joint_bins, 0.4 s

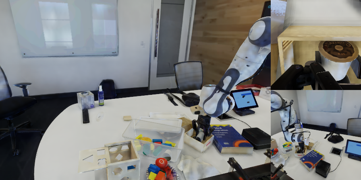R joints -18 53 9 -115 -30 165 -98, 543 -47 38, 0 0 -100, -91 -41 0, 46. Camera -152 610 667, 89 -28 -35, -29 -96 2

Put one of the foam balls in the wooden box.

128 128 128 128 128 128 128 16
